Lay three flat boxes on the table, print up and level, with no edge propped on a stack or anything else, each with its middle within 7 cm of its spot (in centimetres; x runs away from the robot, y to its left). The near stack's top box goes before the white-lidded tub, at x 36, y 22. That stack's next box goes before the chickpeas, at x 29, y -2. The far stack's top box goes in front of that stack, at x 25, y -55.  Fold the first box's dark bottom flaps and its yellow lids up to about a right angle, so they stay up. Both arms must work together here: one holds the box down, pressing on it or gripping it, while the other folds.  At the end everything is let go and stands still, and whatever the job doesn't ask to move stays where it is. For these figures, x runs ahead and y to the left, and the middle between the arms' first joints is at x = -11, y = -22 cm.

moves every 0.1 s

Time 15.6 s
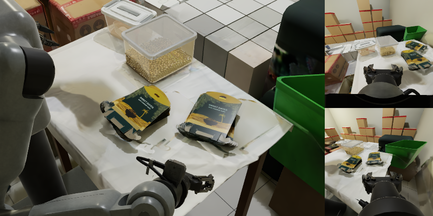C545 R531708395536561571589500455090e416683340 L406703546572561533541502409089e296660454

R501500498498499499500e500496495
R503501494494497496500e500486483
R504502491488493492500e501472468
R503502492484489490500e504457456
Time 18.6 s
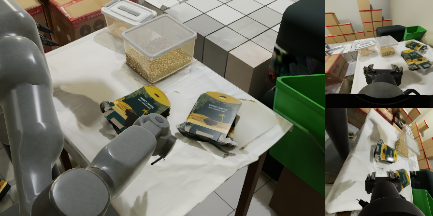C545 R503724433500580560554449567054e471621312 L406703546572561533541502409089e296660454

R484512521493481490490
R483511522494481490486
R483512522494481491490
R481513521494481491486
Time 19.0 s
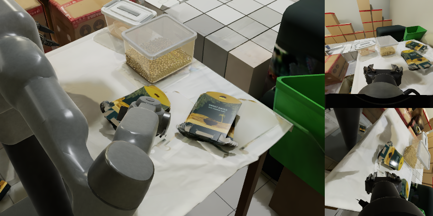C545 R498729443498586551524451584037e491618324 L406703546572561533541502409089e296660454

R482513520493481490490
R483511517494483492489
R485509515495486494493
R489508510496490496493
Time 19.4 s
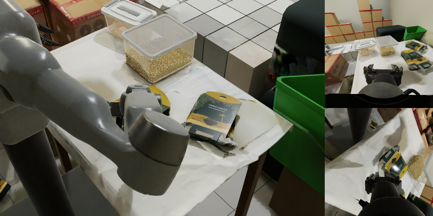C545 R492732449498590544501456590025e505616337 L406703546572561533541502409089e296660454

R492506507497492497500
R497504503498496498500
hold
R502501499
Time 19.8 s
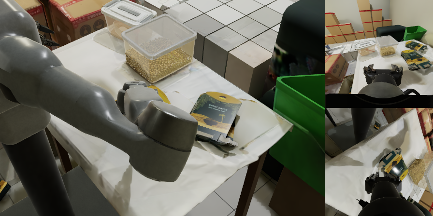C545 R491733451497590543495457590022e508616342 L406703546572561533541502409089e296660454

R502501499
R502501499
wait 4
R497504500509501501500
R494507500517501501500
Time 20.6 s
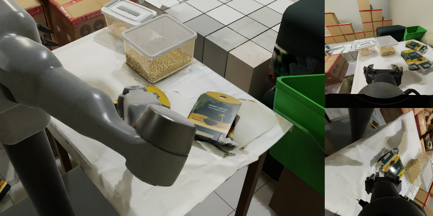C545 R491733453498586551494449586022e507616340 L406703546572561533541502409089e296660454

R491514491517502503500
R491515491517502504500
R492515491517502503500
R492515491517502503500
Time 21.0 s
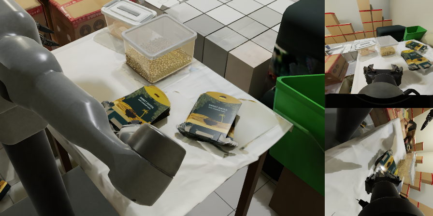C545 R488736453496570571497429570022e501618333 L406703546572561533541502409089e296660454

R490516491517501503500
R489517492517500503500
R487518493517500503500
R487519493517500503500
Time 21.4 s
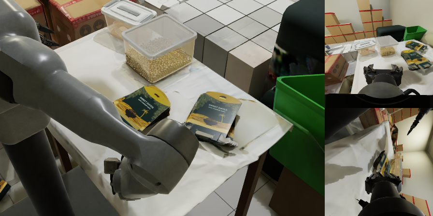C545 R486740452497544590502410544022e509627344 L406703546572561533541502409089e296660454

R485518494517499503500
R485517496517499502500
R486517501514499502500
R487517506512499502500
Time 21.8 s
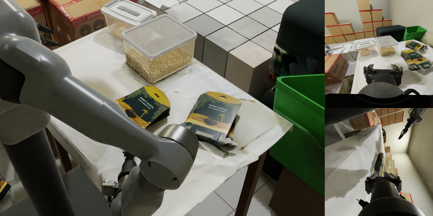C545 R483744451496523597503403524022e512642355 L406703546572561533541502409089e296660454

R492511513507500502500
R494509516
R497502516
R499500514
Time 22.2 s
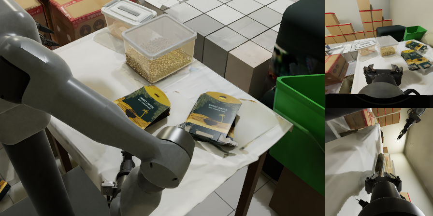C545 R481748457496518598505402518022e511650361 L406703546572561533541502409089e296660454

R500499508500500500486
R501497504501500500486
R501496502501500500482
R500496502500500500490
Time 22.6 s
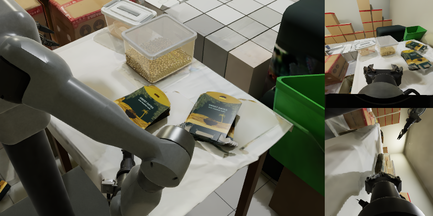C545 R481748458496517598505402518004e511650362 L406703546572561533541502409089e296660454

R501493501
R501490501
R501484500
R501479500
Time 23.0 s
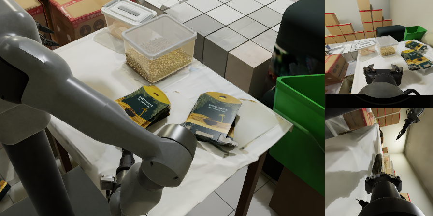C545 R480743458495518598505402518003e512647360 L406703546572561533541502409089e296660454

R502485500
R503493500
hold
hold
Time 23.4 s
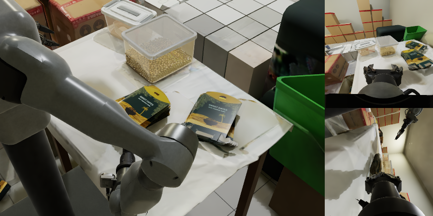C545 R481741458496518598505402518002e512644358 L406703546572561533541502409089e296660454

hold
R502497496
R504495492
R508497487
R510499485
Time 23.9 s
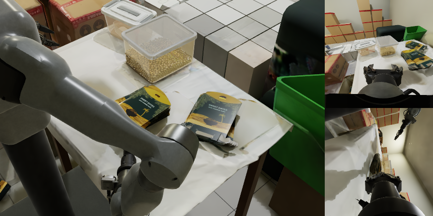C545 R482739455495518598505402518002e512643356 L406703546572561533541502409089e296660454

R510505486
R509509489
R504514494
R501517498
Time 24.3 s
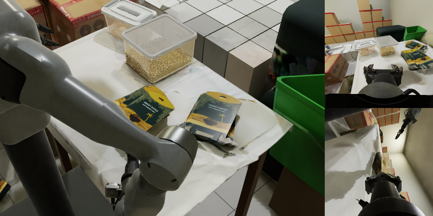C545 R485743451496517598505402517002e511644356 L406703546572561533541502409089e296660454

R499516501500500500514
R499515500500500500508
R499508500500500500515
R499504501500500500510
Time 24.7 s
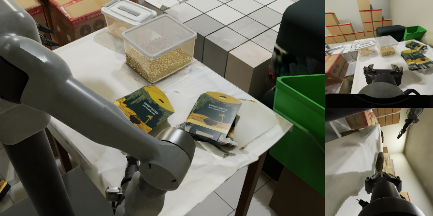C545 R485747451496518598505402518014e511648358 L406703546572561533541502409089e296660454

R507500498500499499518
R515499495500499498513
R520498501501496492508e500494495
R519499508501492487500e502495500
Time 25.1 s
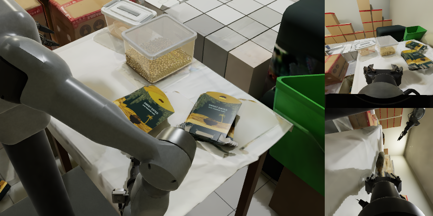C545 R489747451491518598497402518029e511646358 L406703546572561533541502409089e296660454

R522499514502492485500
R522498516502492485500
R516498520501495491500
R513497521501498496500
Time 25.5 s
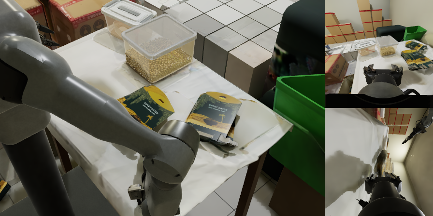C545 R496747456486518597480403515029e513645361 L406703546572561533541502409089e296660454

R508497522501499499495
R508497522500500499495
R507496523500500499494
R507495523
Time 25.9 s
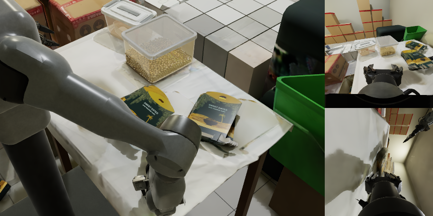C545 R499747465485519597479404516024e514645364 L406703546572561533541502409089e296660454

R504496515
R502498507
R501499501501500500485
R501499501501500500485
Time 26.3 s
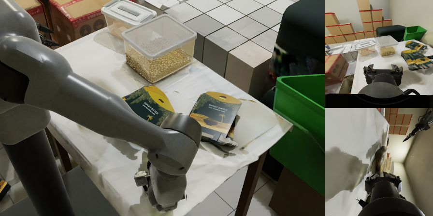C545 R499746467485518597478404515014e515645365 L406703546572561533541502409089e296660454

R500498501500500501482
R500496501500500501490
R501492501
R501489500
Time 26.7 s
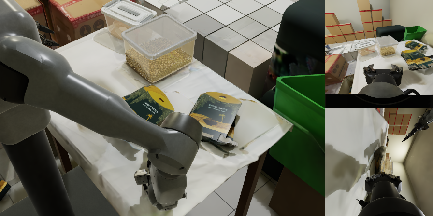C545 R499744468485518597479403515004e515643364 L406703546572561533541502409089e296660454

R501478499
R501468499
R503461500
R503460500
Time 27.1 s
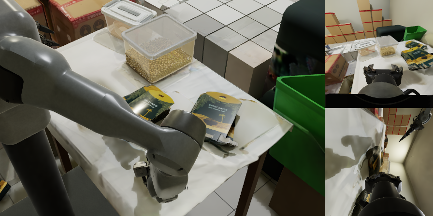C545 R499732468484519597479403515002e515635358 L406703546572561533541502409089e296660454

R503475499
R503490499
hold
hold
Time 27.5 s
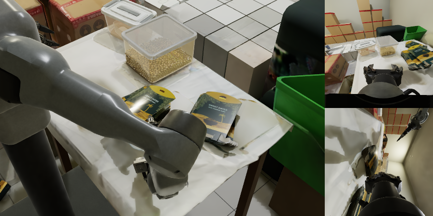C545 R499728468485518597479403515002e514632355 L406703546572561533541502409089e296660454

hold
R490494512
R481488525
R470486539500500500499
R465488547
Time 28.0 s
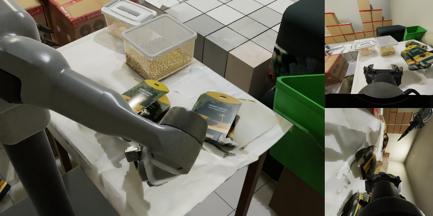C545 R492726478486520597478404517002e515632358 L406703546572561533541502409089e296660454

R460492549500498500499
R459496548498497500499
R459498548498498500499
R458496549499498501499
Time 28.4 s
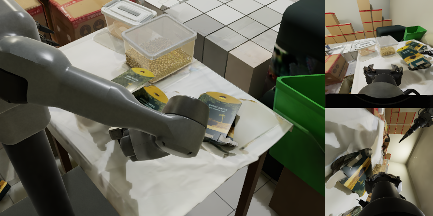C545 R478725496486524596477405520002e519637372 L406703546572561533541502409089e296660454

R457498548498498501499
R457498548
R457497548499498500499
R457498548498497500499e494523541
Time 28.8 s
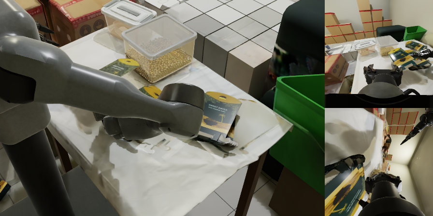C545 R463726515485527595476406523002e519645389 L406703546572561533541502409089e296660454

R458498548498497500499e490525540
R460500548499499500499
R461508544497499498499
R461516540495499497499
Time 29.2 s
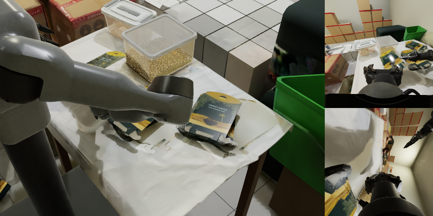C545 R450729532485533593473408528002e514653406 L406703546572561533541502409089e296660454

R463521536495499495499e478524542
R464525533495499494499e474527537
R472529525496500496499
R478530519497500498499
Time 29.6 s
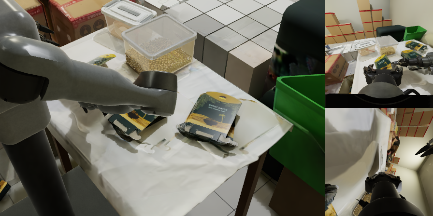C545 R439738542486540591466412534002e506661419 L406703546572561533541502409089e296660454

R490531508495500496514
R497531500493500494510e487516501
R498525498493500493513e490515497
R498517500493501495508
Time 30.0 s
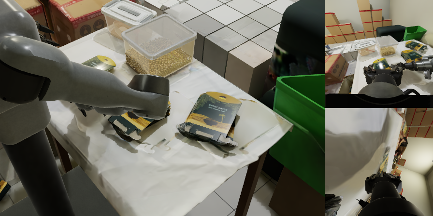C545 R437751543491550586459419542014e501667422 L406703546572561533541502409089e296660454

R497509503495500496509
R497503505497500496506e493508500
R499501503e495510494
hold
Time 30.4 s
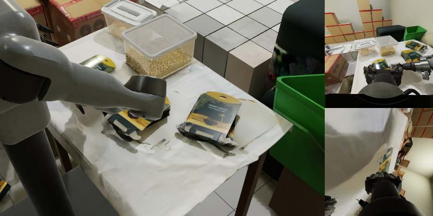C545 R436752545493554584455423545021e499668424 L406703546572561533541502409089e296660454

hold
hold
hold
R503501497
R507501493
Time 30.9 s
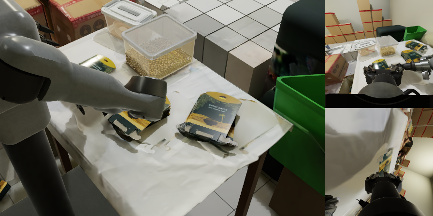C545 R437752544493554584455423546021e499669422 L406703546572561533541502409089e296660454

R511500489e504507477
R513499487e505508472
R509500494500501501486
R502498504500501501486
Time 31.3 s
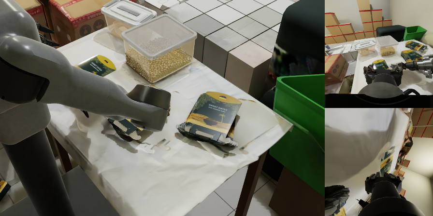C545 R441752540493554584455423546017e501670415 L406703546572561533541502409089e296660454

R495502515500500500483
R493508520500500500491e483517505
R494509517e483519500
R497508511
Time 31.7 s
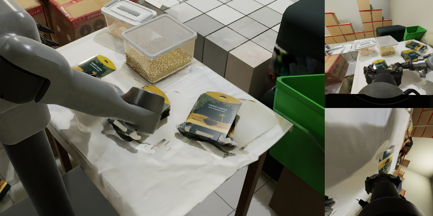C545 R439754547493554584455423546000e496675417 L406703546572561533541502409089e296660454

R499506507
R499503506
R499501503e494507496
R498500502e496506495
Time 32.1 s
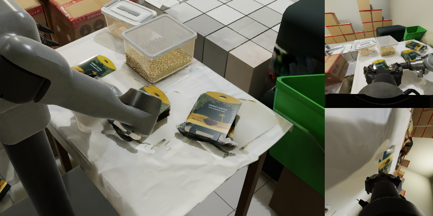C545 R438755549493554584455423545000e494677418 L406703546572561533541502409089e296660454

hold
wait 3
R501501500
R501504500
R500505500
